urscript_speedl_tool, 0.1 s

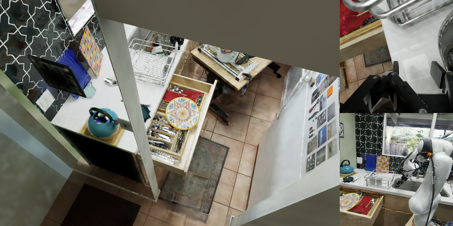R 44 1403 1459, -2 82 -57, -75 37 56, 51. Camera 1693, -1 86 51, 100 1 0

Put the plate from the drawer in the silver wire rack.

speedl(in_tool([0.002, -0.122, 0.071, 0.22, 0.34, 0.25]), a=5)
rq_move(109)
